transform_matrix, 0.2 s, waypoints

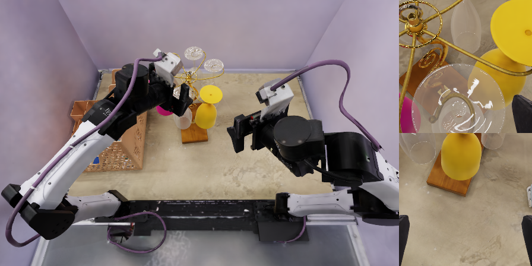R 165 -112 412, 85 41 -34, 43 -90 -1, 86. L 311 71 356, 72 -60 -35, -64 -76 0, 87. Camera -112 11 859, 48 -1 -88, 0 -100 0
right matrix: 0.310 0.433 0.846 0.165 0.141 -0.901 0.410 -0.112 0.940 -0.008 -0.340 0.412; gripper: 0.086
left matrix: 0.265 -0.644 0.717 0.311 -0.225 -0.765 -0.604 0.071 0.938 -0.002 -0.348 0.356; gripper: 0.087

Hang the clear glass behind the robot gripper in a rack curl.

right matrix: 0.310 0.435 0.845 0.165 0.141 -0.900 0.411 -0.112 0.940 -0.009 -0.341 0.412; gripper: 0.087
left matrix: 0.265 -0.647 0.715 0.309 -0.233 -0.763 -0.603 0.071 0.936 -0.007 -0.353 0.360
